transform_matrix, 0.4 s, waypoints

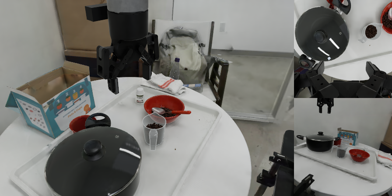R 548 79 315, 0 -1 -100, -23 -97 1, 85. Camera 288 400 544, 47 -69 -55, -83 -56 0
matrix: 0.972 -0.233 0.002 0.548 -0.233 -0.972 -0.006 0.079 0.003 0.006 -1.000 0.315; gripper: 0.085

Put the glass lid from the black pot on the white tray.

matrix: 1.000 -0.011 0.000 0.616 -0.011 -1.000 0.002 0.165 0.000 -0.002 -1.000 0.222
